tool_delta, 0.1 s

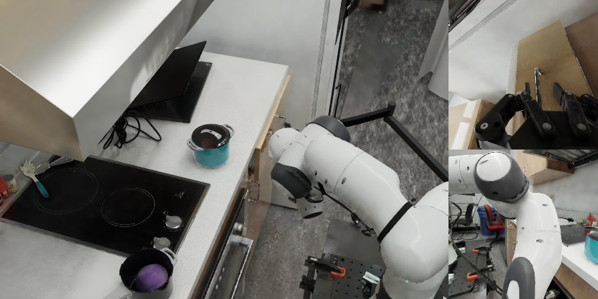R 216 1104 1356, -22 -29 93, -47 87 16, 45. Camera 1176, 0 66 75, 100 0 0

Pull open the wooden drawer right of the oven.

R498499499500500500496
